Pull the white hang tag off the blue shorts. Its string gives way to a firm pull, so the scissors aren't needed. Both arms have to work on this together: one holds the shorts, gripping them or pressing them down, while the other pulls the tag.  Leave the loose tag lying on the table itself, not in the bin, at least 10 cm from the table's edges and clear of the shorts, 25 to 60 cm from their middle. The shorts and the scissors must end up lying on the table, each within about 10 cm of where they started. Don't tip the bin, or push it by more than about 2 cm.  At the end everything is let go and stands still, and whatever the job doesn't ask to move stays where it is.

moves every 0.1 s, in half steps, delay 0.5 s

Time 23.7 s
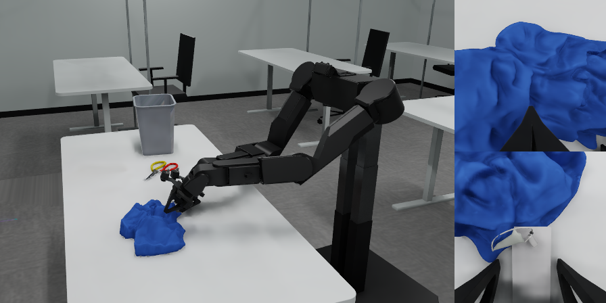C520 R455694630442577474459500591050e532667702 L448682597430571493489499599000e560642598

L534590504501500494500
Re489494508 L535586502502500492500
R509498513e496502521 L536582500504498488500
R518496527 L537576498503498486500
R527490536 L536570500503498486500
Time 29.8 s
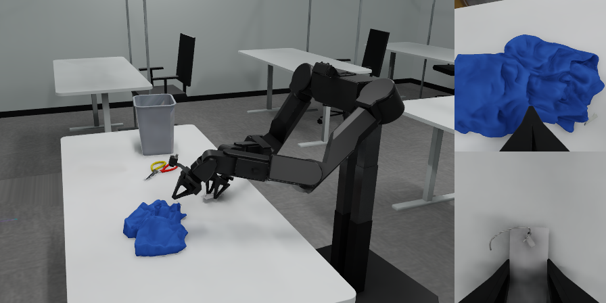C520 R485695655466588466431501573044e536670739 L456669598431572493490500599000e566643589

hold
R502464501493500510500
R504428502487500518500
R512406508482498522500
R517406515480498521500
R513446513489500512500
R508480506496500504500e499494515
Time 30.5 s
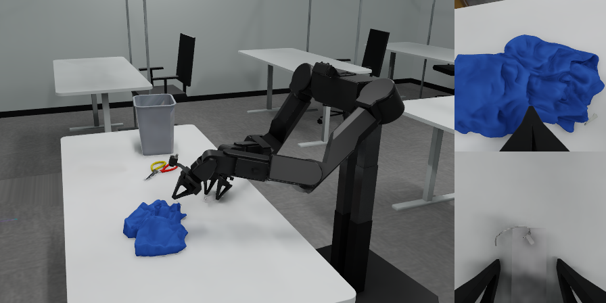C520 R485694654465587465431501572063e536670740 L456669598430572493490500599000e566643589

Re496496507
R502504505
R504504500
R505504498
hold
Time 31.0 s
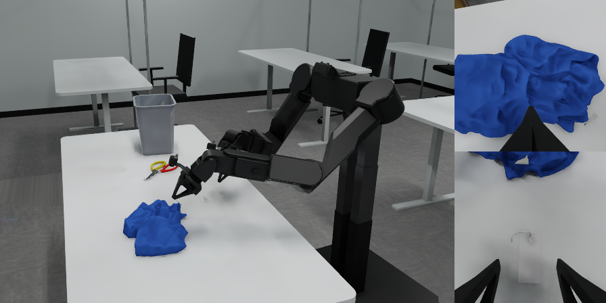C520 R486677656454577455431500572063e537669744 L456669598430572493490500599000e566643589

hold
hold
hold
hold
hold
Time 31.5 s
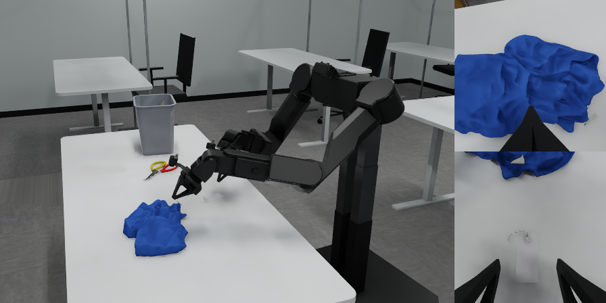C520 R486677657454577456431500572063e537669745 L456669598430572493490500599000e566643589

hold
hold
hold
hold
hold
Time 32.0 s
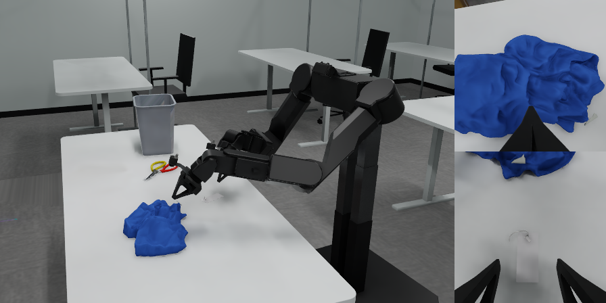C520 R486677656454577456431500572063e537669745 L456669598430572493490500599000e566643589

hold
hold
hold
hold
hold
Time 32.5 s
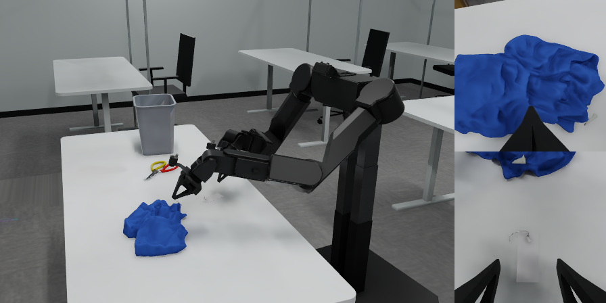C520 R486677656454577456431500572063e537669745 L456669598430572493490500599000e566643589

done
